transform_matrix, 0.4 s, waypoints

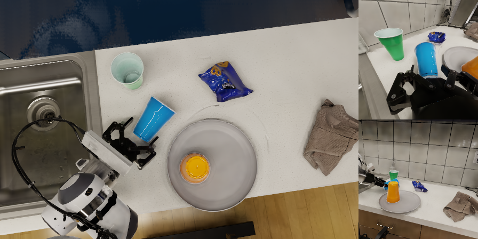R 584 101 46, 63 -64 -44, -71 -71 1, 87. Camera 441 23 907, 18 -3 -98, -14 -99 0
matrix: 0.320 -0.709 0.629 0.584 -0.306 -0.705 -0.639 0.101 0.897 0.012 -0.442 0.046; gripper: 0.087

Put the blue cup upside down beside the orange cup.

matrix: 0.299 -0.706 0.642 0.590 -0.302 -0.708 -0.638 0.098 0.905 -0.003 -0.425 0.046; gripper: 0.086
